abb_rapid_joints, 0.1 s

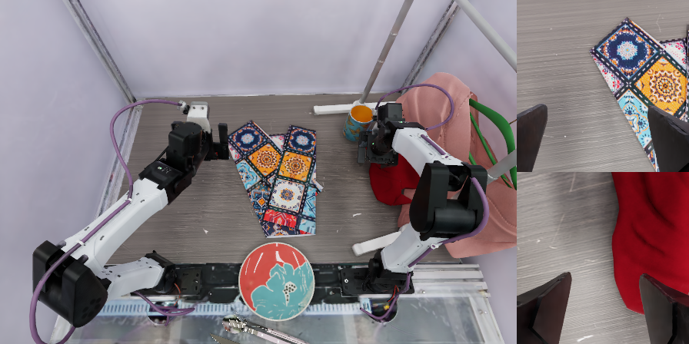R joints -5 99 69 -38 6 4, 361 -347 74, 37 -14 -92, -17 -98 8, 64. L joints -28 69 52 -9 -18 -11, 356 170 222, 90 -13 -42, -12 -99 4, 92. Camera -111 14 857, 49 2 -87, 0 -100 -3
T_ROB_R: MoveAbsJ [-4.6,98.5,68.7,-37.7,6.3,3.9], vmax, fine, tool0;
T_ROB_R: g_MoveTo 64.0;
T_ROB_L: MoveAbsJ [-28.0,69.1,52.5,-9.1,-18.0,-11.0], vmax, fine, tool0;
T_ROB_L: g_MoveTo 92.4;

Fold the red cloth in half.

T_ROB_R: MoveAbsJ [-5.2,101.5,71.4,-40.1,9.8,1.5], vmax, fine, tool0;
T_ROB_R: g_MoveTo 60.2;
